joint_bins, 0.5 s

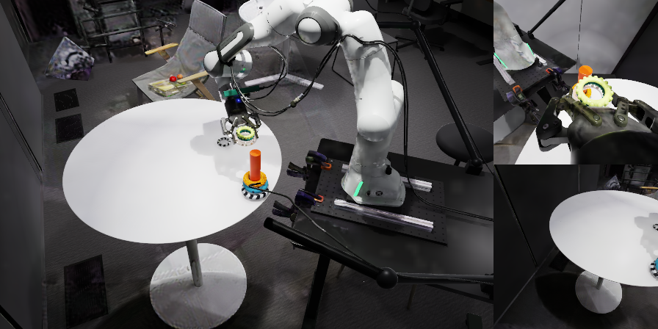R joints -9 27 -6 -111 32 89 20, 433 27 190, -52 64 -56, 77 64 2, 84. Camera 82 1045 1045, 24 -70 -67, -95 -32 0

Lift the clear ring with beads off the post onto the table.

123 159 128 155 127 129 122 186
